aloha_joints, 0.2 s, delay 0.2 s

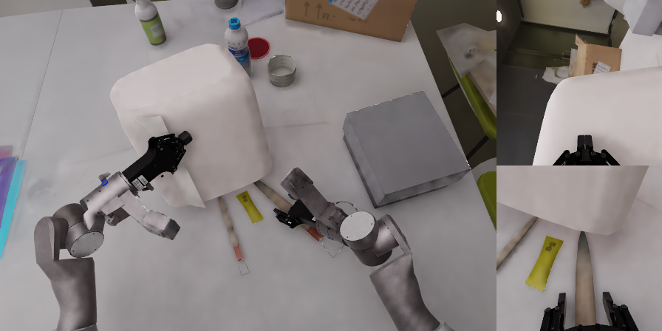R joints 1 19 -20 -102 -4 43 30, 450 -64 24, 54 51 -67, 69 -73 0, 47. L joints -9 19 -2 -96 42 -44 -32, 522 124 263, 63 -77 -1, -14 -10 -99, 0. Camera 149 -24 854, 45 5 -89, -7 -99 -9
[-0.156, 0.325, -0.039, -1.681, 0.730, -0.768, -0.561, 0.00, 0.018, 0.332, -0.353, -1.786, -0.070, 0.747, 0.516, 0.67]

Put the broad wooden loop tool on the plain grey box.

[-0.164, 0.325, -0.050, -1.676, 0.733, -0.752, -0.561, 0.00, 0.012, 0.329, -0.354, -1.760, -0.069, 0.719, 0.511, 0.68]
